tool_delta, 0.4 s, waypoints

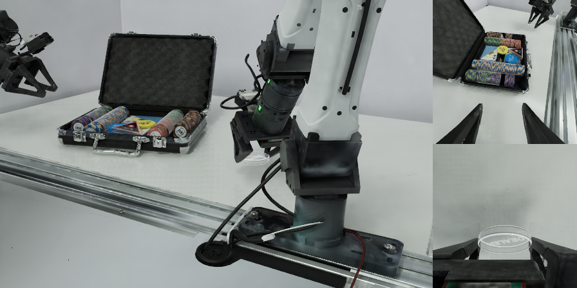R 73 281 770, -21 84 49, -93 -2 -37, 59. L -390 205 983, 82 57 -5, -6 0 -100, 62. Camera 318, 0 32 95, 100 -1 0

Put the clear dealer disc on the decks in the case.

R335565550507498511495 L500500500500500500501
